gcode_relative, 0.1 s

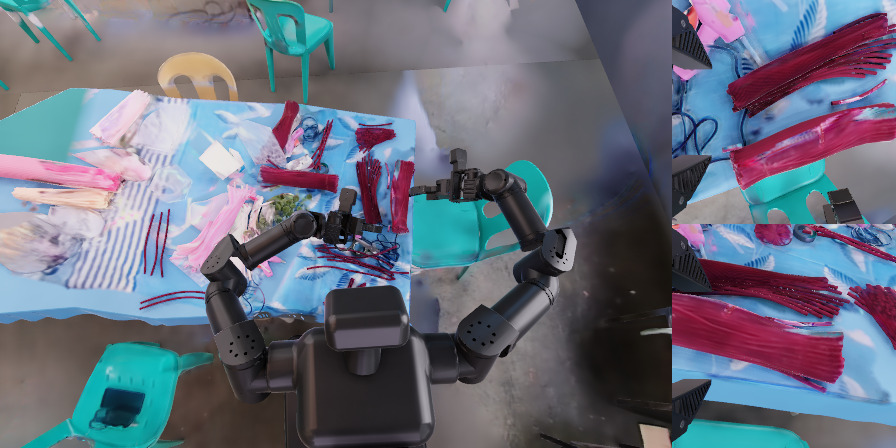R 560 -290 103, 32 48 -82, 3 -87 -49, 82. L 452 -90 102, 29 -46 -84, -43 -85 31, 80. Camera -11 46 1232, 39 -2 -92, -7 -100 -1

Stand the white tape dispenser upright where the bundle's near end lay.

T1 G91 G1 X-8.9 Y2.1 Z2.9 A-0.6 B-0.9 C2.4 S68.2
T2 G91 G1 X-2.3 Y12.1 Z2.9 A0.8 B0.0 C-2.4 S80.0
